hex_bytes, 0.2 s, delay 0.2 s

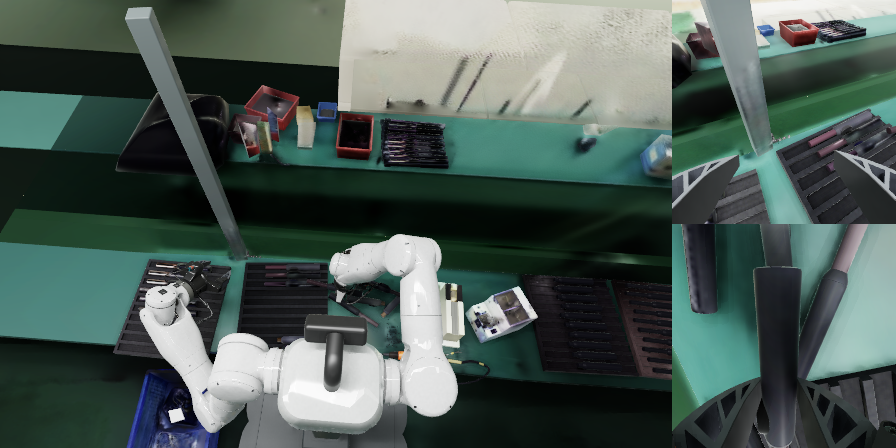R 50 1341 539, -4 99 10, -28 9 -96, 26. L -370 1188 547, 37 57 74, 90 -1 -44, 90. Camera 1423, 2 85 52, 100 -2 0

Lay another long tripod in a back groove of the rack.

5A78368497837AB6F0FF5800800800800800800000
